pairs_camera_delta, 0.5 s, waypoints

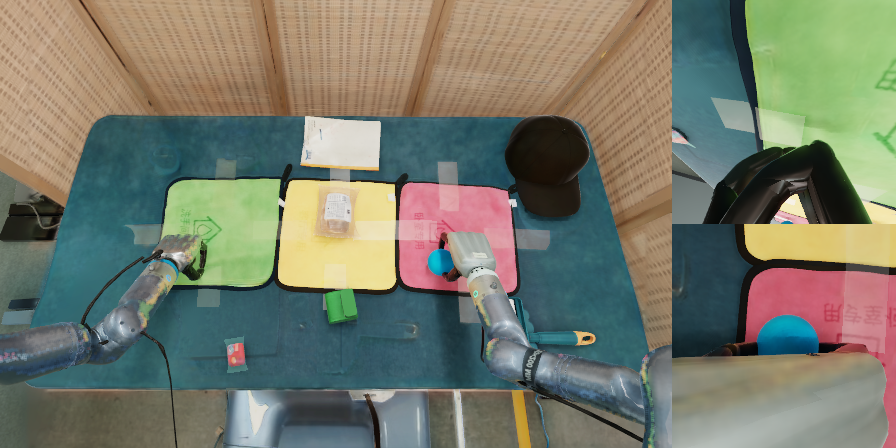R 245 87 830, -39 37 84, -1 -92 40, 53, tips -14 94 117, -26 138 138, -35 86 99, -46 84 79, -64 80 72. L -306 104 843, 50 51 70, 0 -80 59, 0, tips 21 99 98, 48 111 124, 46 83 83, 56 81 65, 70 83 52. Camera 846, 1 -38 -92

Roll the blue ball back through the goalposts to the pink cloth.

R: position x=-4 y=+0 z=+11 rotation rx=+0.1 ry=-0.2 rz=+0.0 grip=-21 thumb thumb_x=+0 thumb_y=+0 thumb_z=+0 | L: position x=+0 y=+0 z=+0 thumb thumb_x=+0 thumb_y=+0 thumb_z=+0 index index_x=+0 index_y=+0 index_z=+0
